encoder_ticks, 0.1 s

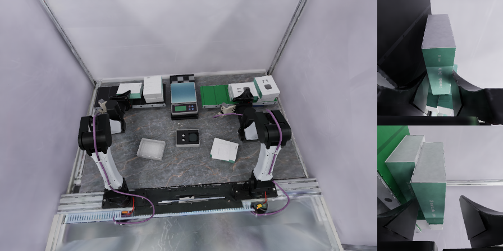R joints 2 113 33 79 1 -90, 469 -323 135, 100 3 -1, 1 0 100, 74. L joints 5 118 53 54 4 -88, 539 307 109, 98 3 -20, 20 -1 98, 36. Camera -175 2 968, 50 -2 -87, -6 -100 -2
2071,3331,2426,2941,2055,1020,74,2109,3389,2648,2660,2089,1044,36

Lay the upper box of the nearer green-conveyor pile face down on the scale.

2070,3336,2429,2929,2052,1021,75,2109,3386,2648,2662,2092,1043,0
